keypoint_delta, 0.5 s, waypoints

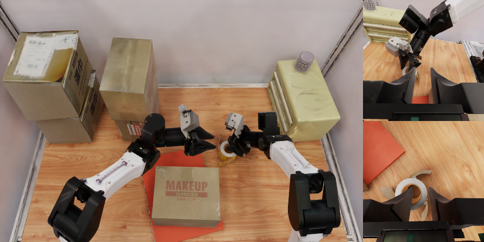R 176 967 452, -69 62 37, 46 -2 89, 37. L 89 801 382, 99 3 10, 10 -14 -98, 30. Camera 1027, -1 87 49, 100 1 0

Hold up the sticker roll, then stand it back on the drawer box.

R506509524500505456481504473 L500500500499501504501499496
